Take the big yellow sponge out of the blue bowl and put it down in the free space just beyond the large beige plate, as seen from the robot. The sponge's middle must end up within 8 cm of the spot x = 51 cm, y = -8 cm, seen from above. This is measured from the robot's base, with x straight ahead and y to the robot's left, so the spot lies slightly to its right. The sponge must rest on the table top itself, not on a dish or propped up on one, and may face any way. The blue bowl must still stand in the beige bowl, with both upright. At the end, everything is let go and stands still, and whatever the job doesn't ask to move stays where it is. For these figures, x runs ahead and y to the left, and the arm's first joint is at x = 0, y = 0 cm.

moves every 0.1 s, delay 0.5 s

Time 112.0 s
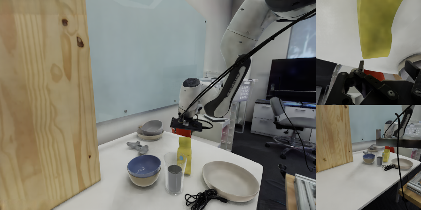C511 R537578441501586552402491517087e594445351

R510500495
R508499496
R506497498
R503497499
R501498500
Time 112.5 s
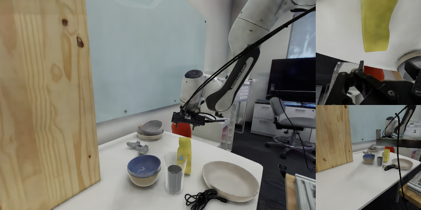C511 R539572438502586551402492517087e600441346

hold
hold
hold
hold
hold
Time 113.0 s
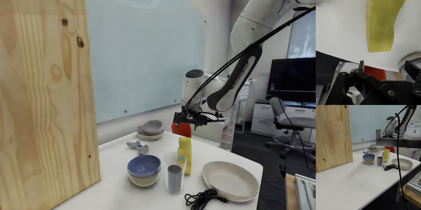C511 R541571437503586551402494516087e601441345

hold
hold
hold
hold
hold
